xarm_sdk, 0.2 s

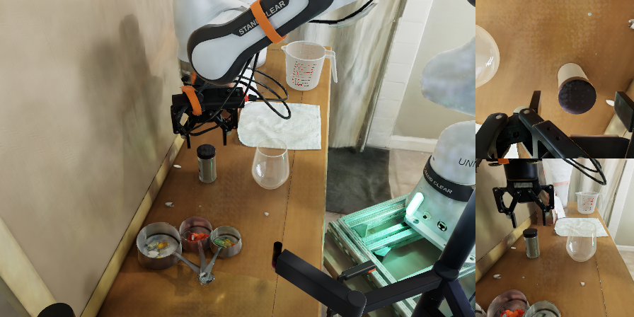R 279 479 111, -2 0 -100, 29 96 0, 76. Camera -415 715 680, 70 -32 -64, -41 -91 0
arm.set_servo_cartesian([279.3, 478.6, 111.2, -179.7, -1.1, 163.0])
arm.set_gripper_position(741)

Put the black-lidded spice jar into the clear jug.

arm.set_servo_cartesian([286.9, 479.4, 97.9, -180.0, 0.4, 163.0])
arm.set_gripper_position(737)
